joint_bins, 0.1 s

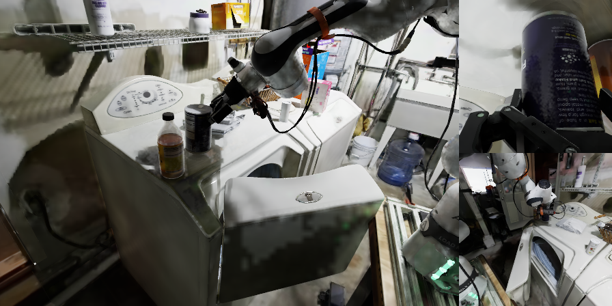R joints -60 24 63 -122 32 170 -65, 706 18 117, 60 37 -71, -50 87 3, 79. Camera 355 615 427, 34 -78 -52, -90 -43 7

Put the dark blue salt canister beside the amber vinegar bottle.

127 129 129 126 129 130 127 120
